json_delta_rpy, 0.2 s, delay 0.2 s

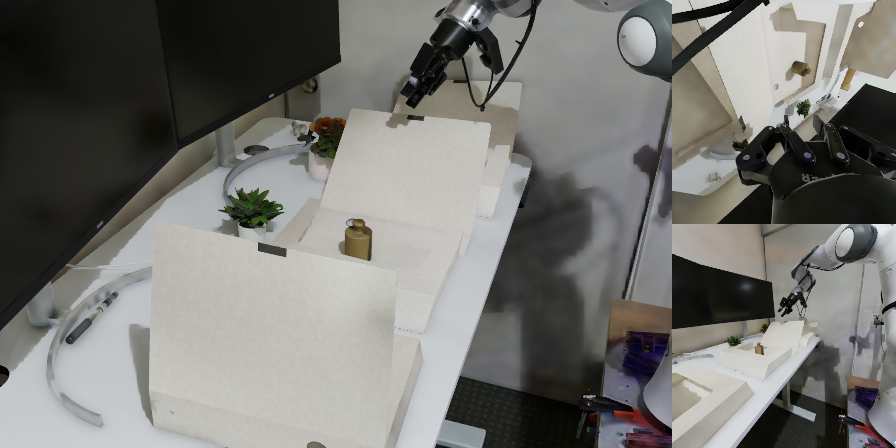R 585 -257 245, 40 59 -71, 5 76 65, 48. Camera 242 1088 745, 30 -81 -50, -94 -35 1

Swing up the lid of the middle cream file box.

{"arm": {"position": {"x": -3.7, "y": -21.6, "z": -14.6}, "rotation": {"roll": 1.3, "pitch": 0.3, "yaw": -0.3}, "grip": 0.46}}
